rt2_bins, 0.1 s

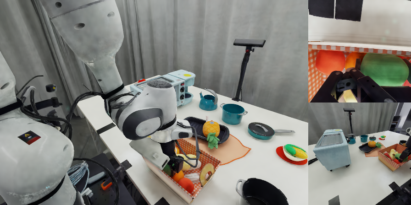R 334 -34 67, 1 0 -100, -16 99 0, 67. Camera 100 -338 561, 50 73 -48, 80 -60 -8

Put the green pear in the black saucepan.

0 128 128 128 129 127 128 178
